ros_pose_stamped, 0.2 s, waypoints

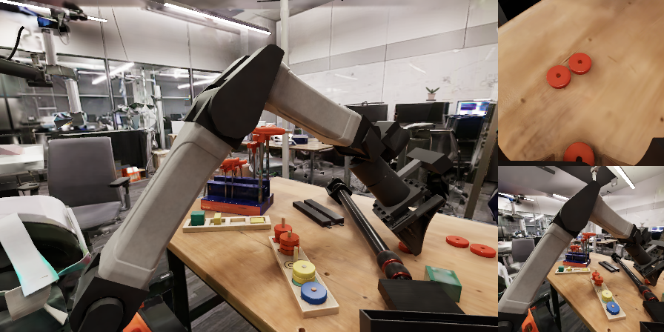R 515 -169 16, 45 -51 -73, -74 -68 1, 56. Camera -11 -314 276, 63 75 -21, 76 -64 -3
pose: {position: {x: 0.5148, y: -0.1687, z: 0.0163}, orientation: {x: 0.853, y: -0.372, z: 0.333, w: 0.152}}
gripper: {position: 0.0557}

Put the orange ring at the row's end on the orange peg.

pose: {position: {x: 0.5142, y: -0.1668, z: 0.0147}, orientation: {x: 0.854, y: -0.374, z: 0.327, w: 0.152}}
